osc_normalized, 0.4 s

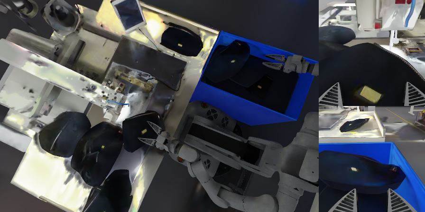R 201 -599 32, 89 0 -46, 0 -100 0, 47. L 724 158 111, 88 -5 -47, -5 -100 1, 99. Camera 617 174 1462, 7 -14 -99, -91 -42 0

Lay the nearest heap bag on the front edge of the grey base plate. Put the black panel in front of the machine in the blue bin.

[0.000, 0.000, 0.000, 0.000, 0.000, 0.000, 0.20, -0.059, -0.140, -0.008, 0.001, -0.005, -0.112, 0.01]
